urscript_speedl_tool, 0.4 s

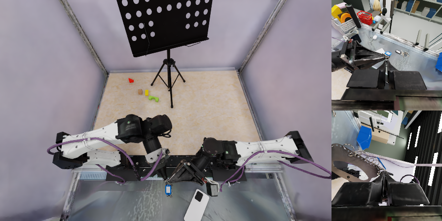R 7 552 12, -67 3 -74, 19 -96 -21, 3. L -24 547 26, 40 27 -88, -90 -7 -43, 2. Camera 860, -3 87 48, 100 4 0

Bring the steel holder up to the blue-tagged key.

speedl(in_tool([0.000, 0.002, -0.002, 0.00, 0.00, 0.00]), a=5) # right
rq_move(255) # right
speedl(in_tool([0.001, -0.001, 0.000, 0.00, 0.00, 0.00]), a=5) # left
rq_move(255) # left
